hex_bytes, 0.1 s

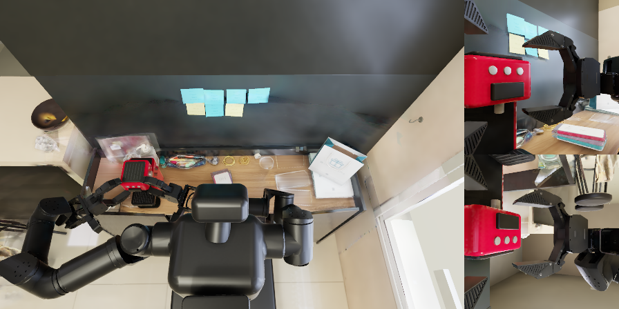R -366 1060 445, -96 0 29, 0 -100 0, 108. L -419 1059 446, 77 1 63, -1 100 0, 108. Camera 1296, 1 88 48, 100 -1 0

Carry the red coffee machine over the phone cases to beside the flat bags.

8077FF7F88038137FB5F28017F67FE8008008005FC
